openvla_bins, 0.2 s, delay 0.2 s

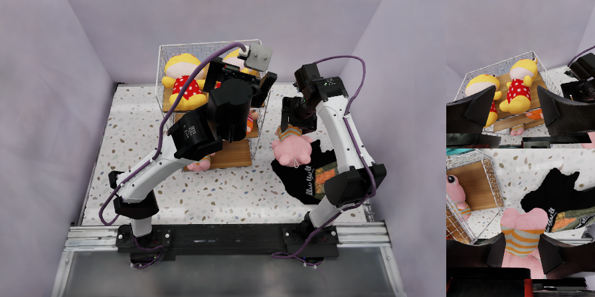R 237 -64 858, -6 20 98, 99 12 4, 61. L 31 -179 601, 12 -86 49, 96 22 15, 88. Camera 980, -1 -47 -88

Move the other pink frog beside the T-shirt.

120 141 119 131 122 115 59 128 128 128 128 128 128 255
